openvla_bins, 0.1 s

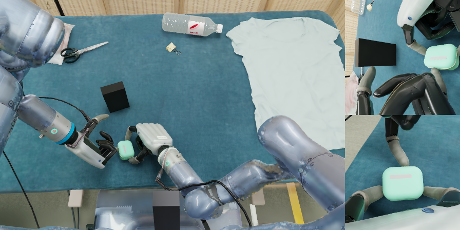R -126 103 762, -77 46 45, -26 -86 44, 52, tips -4 90 127, -13 136 145, -27 84 109, -35 83 78, -49 86 64. L -173 52 716, 14 -38 92, 21 91 35, 92, tips 29 70 138, 40 149 145, 49 71 98, 49 79 70, 60 81 55. Camera 734, 1 -47 -88

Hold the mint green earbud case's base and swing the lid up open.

128 128 128 128 128 128 5 128 128 128 128 128 128 128 128 128 128 128 128 128 128 128 128 127 127 128 128 128 254 128 128 128 128 128 128 128 128 128 128 128 128 128 128 128
